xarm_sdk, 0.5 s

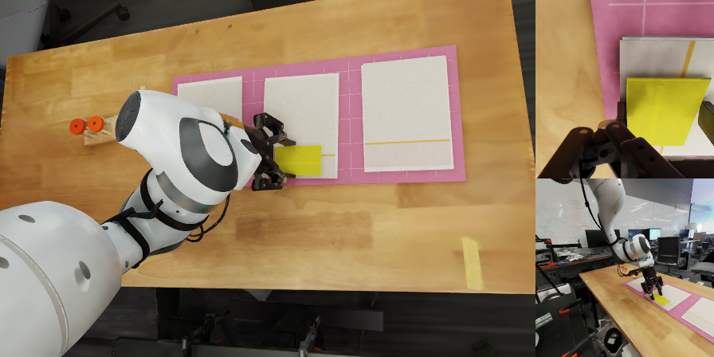R 568 -51 18, 0 -42 -91, 100 0 0, 59. Camera 425 -196 706, 15 26 -95, 2 -96 -26
arm.set_servo_cartesian([568.2, -50.6, 18.1, 179.8, 24.9, 90.0])
arm.set_gripper_position(600)

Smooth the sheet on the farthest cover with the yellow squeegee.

arm.set_servo_cartesian([622.9, -124.5, 58.6, 179.9, 24.8, 90.1])
arm.set_gripper_position(188)
